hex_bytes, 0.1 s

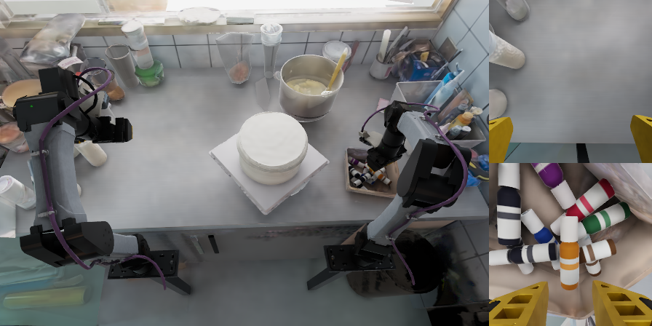R 466 791 473, 12 99 -7, 89 -8 45, 31. L -370 575 442, -3 88 47, 100 1 6, 93. Camera 882, 0 85 52, 100 0 0

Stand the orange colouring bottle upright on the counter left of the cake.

800800800800800800AD8800800800800800800000
